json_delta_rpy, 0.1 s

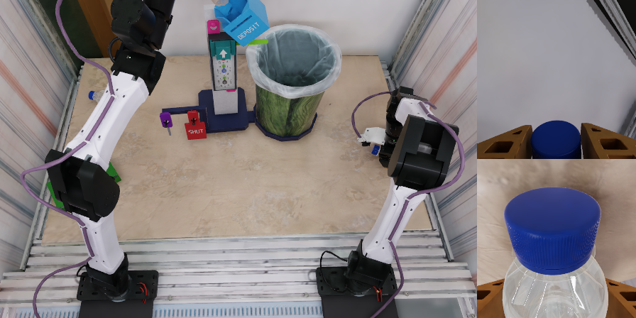R 361 -485 29, -7 -29 -96, 90 -44 6, 55. L 521 108 577, 83 -29 47, -53 -68 52, 29. Camera -168 -5 967, 49 0 -87, -2 -100 -1

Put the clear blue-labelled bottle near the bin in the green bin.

{"right": {"grip": 0.53}, "left": {"position": {"x": 0.5, "y": -3.9, "z": -6.1}, "rotation": {"roll": 0.3, "pitch": 0.2, "yaw": 0.6}, "grip": 0.24}}
